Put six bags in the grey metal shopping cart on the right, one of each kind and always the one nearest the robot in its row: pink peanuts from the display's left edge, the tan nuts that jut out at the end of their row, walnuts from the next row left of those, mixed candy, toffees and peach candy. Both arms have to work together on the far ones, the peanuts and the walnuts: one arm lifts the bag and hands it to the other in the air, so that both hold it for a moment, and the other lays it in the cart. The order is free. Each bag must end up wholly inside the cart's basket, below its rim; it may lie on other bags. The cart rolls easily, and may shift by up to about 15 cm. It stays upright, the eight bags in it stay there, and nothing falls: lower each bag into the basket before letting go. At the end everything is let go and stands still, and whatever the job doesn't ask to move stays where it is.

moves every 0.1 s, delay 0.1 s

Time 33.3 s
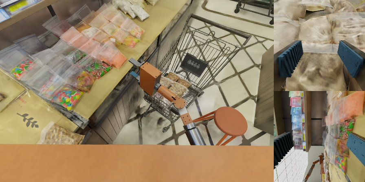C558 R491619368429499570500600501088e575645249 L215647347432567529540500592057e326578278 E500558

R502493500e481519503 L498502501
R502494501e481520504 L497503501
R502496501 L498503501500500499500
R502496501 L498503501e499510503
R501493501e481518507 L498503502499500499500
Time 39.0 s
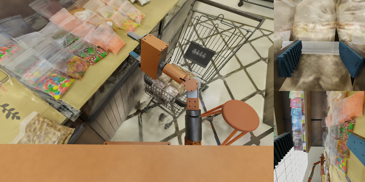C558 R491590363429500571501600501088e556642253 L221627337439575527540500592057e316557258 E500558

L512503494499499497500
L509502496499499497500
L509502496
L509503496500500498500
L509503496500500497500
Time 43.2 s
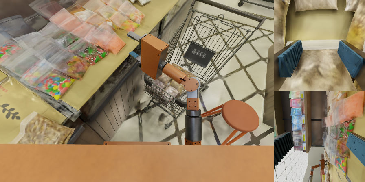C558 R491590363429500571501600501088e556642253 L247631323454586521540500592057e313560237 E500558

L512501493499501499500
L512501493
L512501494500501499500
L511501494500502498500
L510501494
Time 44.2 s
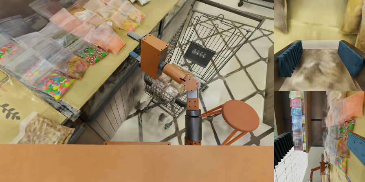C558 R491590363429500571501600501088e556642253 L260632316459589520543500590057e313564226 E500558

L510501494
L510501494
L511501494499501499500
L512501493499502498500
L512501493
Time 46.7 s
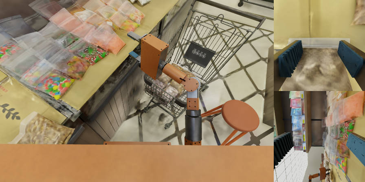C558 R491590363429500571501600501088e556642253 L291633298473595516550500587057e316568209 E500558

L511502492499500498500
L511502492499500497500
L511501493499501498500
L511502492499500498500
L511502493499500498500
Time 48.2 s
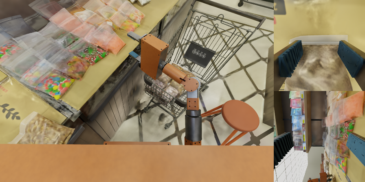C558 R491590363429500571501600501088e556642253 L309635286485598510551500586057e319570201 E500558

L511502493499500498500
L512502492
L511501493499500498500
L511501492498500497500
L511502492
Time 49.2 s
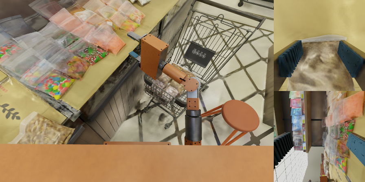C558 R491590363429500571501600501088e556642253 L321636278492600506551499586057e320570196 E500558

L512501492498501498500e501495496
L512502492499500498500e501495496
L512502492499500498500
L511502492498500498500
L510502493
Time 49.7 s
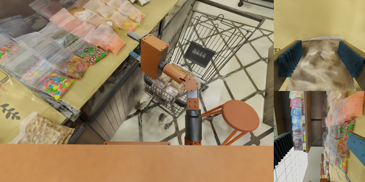C558 R491590363429500571501600501088e556642253 L328637273496600503551499586057e321569194 E500558

L510501493499501498500
L511500492
L512500492499500498500
L512501492499500497500
L511501492499501498500
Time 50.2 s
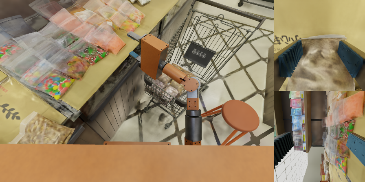C558 R491590363429500571501600501088e556642253 L333637269500600501551499586057e322569192 E500558

L511501492498501498500
L512501492
L510501493499500498500
L511499493
L511498493499500498500
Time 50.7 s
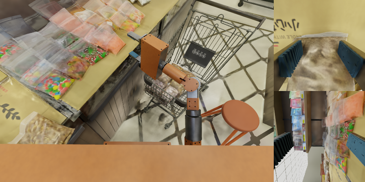C558 R491590363429500571501600501088e556642253 L339637265503600499552499586057e323569190 E500558

L511498492
L511498492499500499500
L511498493
L511498493499501498500
L512498492
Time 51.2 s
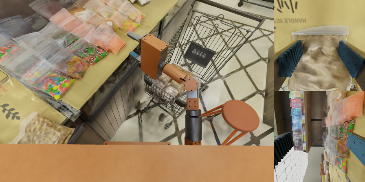C558 R491590363429500571501600501088e556642253 L345635261506600497552500586057e324569188 E500558

L511498493499500499500
L511498493
L511498493500500498500
L511498492
L511498492499500499500e501495496
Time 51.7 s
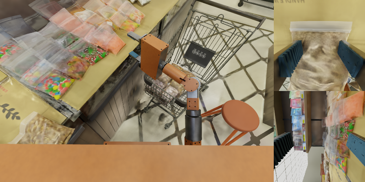C558 R491590363429500571501600501088e556642253 L351634257509600496552499586057e325569186 E500558

L511498492498500498500e500494498
L511498492
L511498493499500499500
L511498492499500498500
L508496494
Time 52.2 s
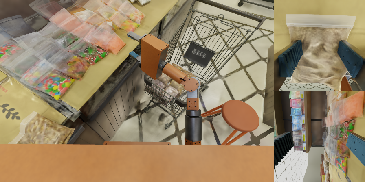C558 R491590363429500571501600501088e556642253 L357632253511599494552499586057e326567184 E500558

L505494497
L503492499
L501491500
L495481503500501500516
L490472506500500500516
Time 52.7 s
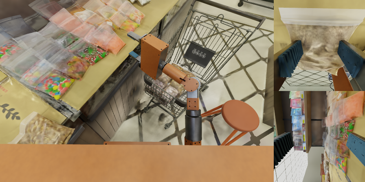C558 R491590363429500571501600501088e556642253 L359628251513599492551500586061e326567184 E500558

L489470508501500501508
L490470508e492495513
L494483505e496495507
L498497503
hold
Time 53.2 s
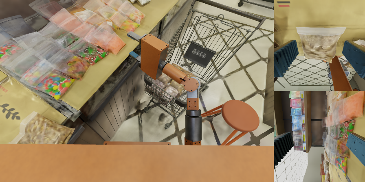C558 R491590363429500571501600501088e556642253 L355615254512599493552500586072e323566189 E500558

hold
L498506502
L495510505501500502500
L494512506502500503500
L495512506502500502500
L495512505501501502500
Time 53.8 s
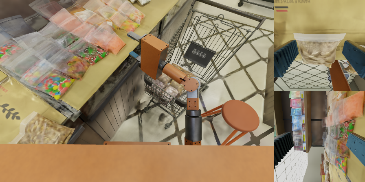C558 R491590363429500571501600501088e556642253 L353619256509599495551499586072e323566189 E500558

L495511505501501503500
L495512505501500503500
L496510504501500502500
L498510502
L500513500
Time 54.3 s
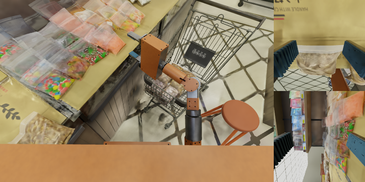C558 R491590363429500571501600501088e556642253 L350624259505600497552500585072e323566189 E500558

L500514499
L500514500
L500515500
L500515499
L500514499
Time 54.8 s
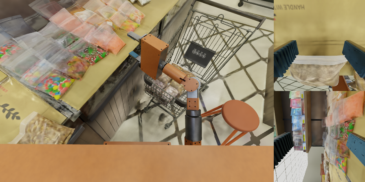C558 R491590363429500571501600501088e556642253 L350632259505600497552500586072e324565187 E500558

L500511500
L505505496
L510501493
L511500492e502494494
L511501492e502493494
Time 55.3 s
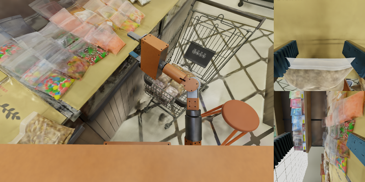C558 R491590363429500571501600501088e556642253 L353635257505600497552500585072e325565186 E500558

L511501492
L511500492
L511500492
L507501495
L498498501
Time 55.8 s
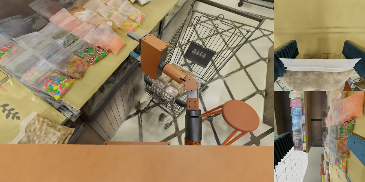C558 R491590363429500571501600501088e556642253 L359635253505600498552500585072e326563184 E500558

L492495506
L493497506
L495481504
L497465502
L496460504e495495508
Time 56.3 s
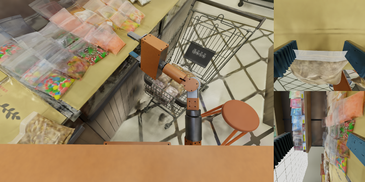C558 R491590363429500571501600501088e556642253 L356629254505600496552501586072e325563185 E500558

L496460504e493494511
L497478503
L499496502
hold
hold
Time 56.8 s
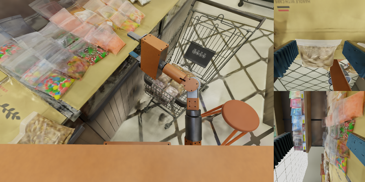C558 R491590363429500571501600501088e556642253 L355616255505600497552500585072e323562188 E500558

B500499506
B500497511
B500496516
B500495519
B500495520
B500495520
B500495521
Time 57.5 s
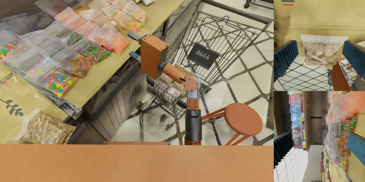C558 R490590363429500570501600501088e556642254 L355616254505600497551500586072e324562186 E500558

B500495521
B500495521
B500495521
B500495521
B500495521
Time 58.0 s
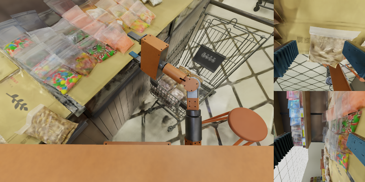C558 R491590363429500570501600501088e556642253 L355616255505600497552500586072e323562187 E500558

B500496521
B500496521
B500495520
B500495520
B500495521
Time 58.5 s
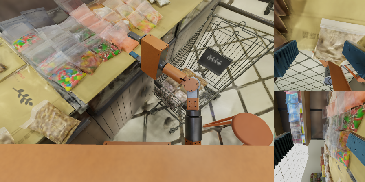C558 R490590363429500570501600501088e556642254 L355616254505600497551500586072e324562186 E500558

B500495521
B500495521
B499495521
B499495521
B500495521
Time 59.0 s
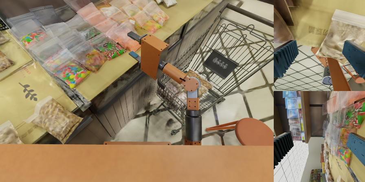C558 R491590363429500570501600501088e556642253 L355616255505600497552500586072e323562187 E500558

B500495521
B500495520
B500495520
B500495520
B500495521
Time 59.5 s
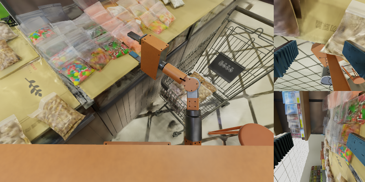C558 R493589366429500570501600501088e559642256 L357616258505600497551500586072e326562190 E500558

B500495521
B500495521
B499495521
B499495521
B499495521
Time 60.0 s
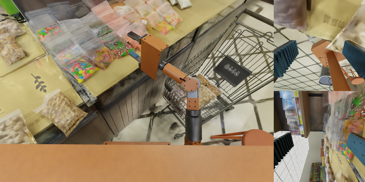C559 R492591365430500571501600501088e557643255 L356617259505600497552500585072e323563192 E500558

B500495521
B500496521
B500496521
B500495521
B500495521
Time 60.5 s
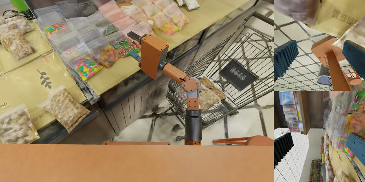C559 R492591365430500571501600501088e557643255 L356617259505600497552500585072e323563192 E500558

B500495521
B500495521
B499495520
B499495520
B499495521
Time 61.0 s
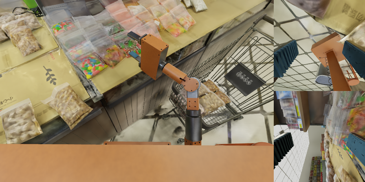C559 R492591365430500571501600501088e557643255 L356617259505600497552500585072e323563192 E500558

B500495521
B500495521
B500495521
B500495521
B500495521
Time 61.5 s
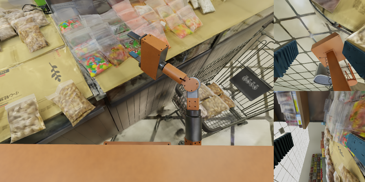C559 R492591365430500571501600501088e557643255 L356617259505600497552500585072e323563192 E500558

B499496521
B499496521
B499496521
B500495520
B500495521
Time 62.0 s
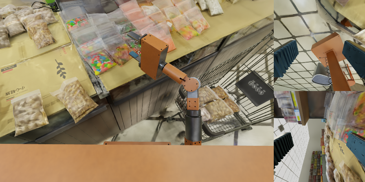C558 R493590364428500569501600501088e560642255 L359616254505600497550500586072e328562186 E500558

B500495521
B500495521
B499495521
B499495521
B499495520
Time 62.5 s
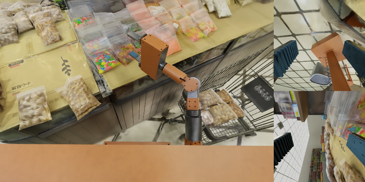C558 R493590364428500569501600501088e560642255 L359616254505600497550500586072e328562186 E500558

B500495520
B500495520
B500495521
B500496521
B500496521
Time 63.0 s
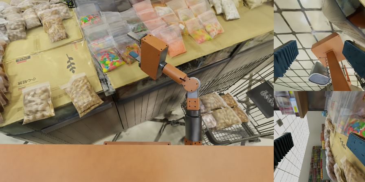C558 R490591366429500570501600501088e556644257 L355617257505600497551500586072e324563190 E500558

B500496521
B500495521
B500495521
B500495521
B500495521
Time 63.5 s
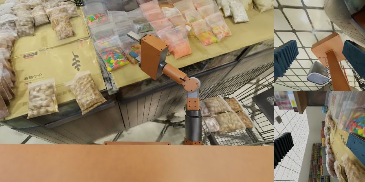C558 R490591366429500570501600501088e556644257 L355617257505600497551500586072e324563190 E500558

B500495521
B500495520
B500495520
B500496520
B500496521
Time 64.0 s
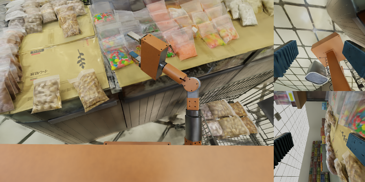C558 R493588368429500571501600501088e558641258 L357614260505600497552500585072e325560193 E500558

B500496521
B500495521
B500495521
B500495521
B501495521
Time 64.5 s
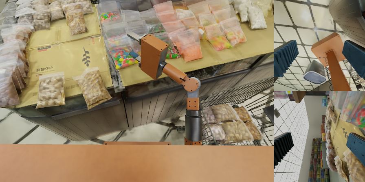C558 R493588368429500571501600501088e558641258 L357614260505600497552500586072e325560193 E500558

B501495521
B501495521
B500495521
B500495521
B500495520
